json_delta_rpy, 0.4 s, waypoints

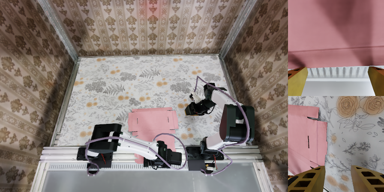R 219 -244 60, -3 49 -87, 16 -86 -49, 35. L -52 -40 15, -5 2 -100, -2 -100 -2, 86. Camera -169 0 946, 50 3 -86, 0 -100 -3

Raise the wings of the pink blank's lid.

{"right": {"position": {"x": -5.2, "y": 3.9, "z": -9.7}, "rotation": {"roll": 5.3, "pitch": 4.9, "yaw": -11.0}, "grip": 0.39}, "left": {"position": {"x": 48.9, "y": 3.8, "z": 3.1}, "rotation": {"roll": 0.1, "pitch": -3.0, "yaw": 0.0}, "grip": 0.91}}
